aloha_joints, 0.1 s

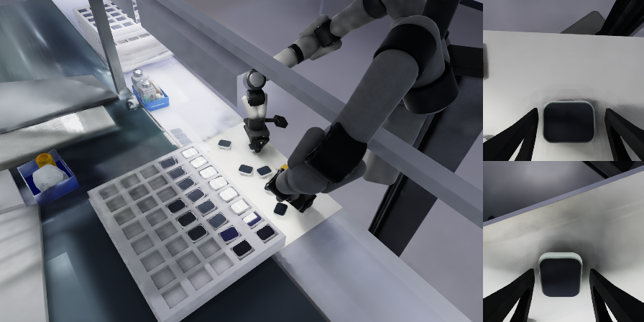R joints -40 28 -61 -84 -94 -68 -36, 385 -83 2, 1 0 -100, -54 84 0, 51. L joints -56 53 -105 -98 -2 -14 -33, 183 112 4, -33 -47 -82, -82 57 1, 62. Camera 170 806 846, 20 -67 -71, -96 -29 0
[-0.971, 0.926, -1.838, -1.703, -0.039, -0.251, -0.585, 0.69, -0.703, 0.488, -1.061, -1.474, -1.646, -1.181, -0.623, 0.57]

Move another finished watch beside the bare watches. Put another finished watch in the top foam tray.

[-0.969, 0.925, -1.835, -1.698, -0.041, -0.260, -0.580, 0.46, -0.703, 0.488, -1.061, -1.474, -1.646, -1.180, -0.623, 0.33]
